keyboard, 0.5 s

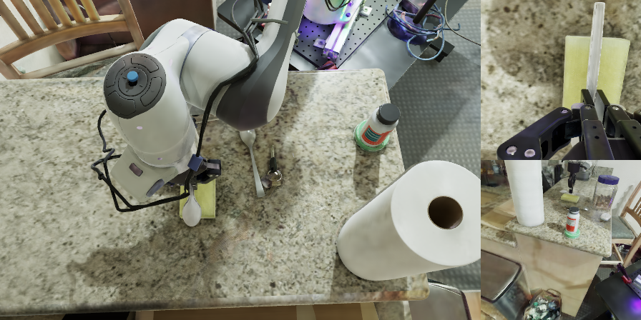R -97 676 215, 4 100 0, 100 -4 5, 8. Camera 733, 0 93 36, 100 0 0

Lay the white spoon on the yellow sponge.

> f15 q1 x8
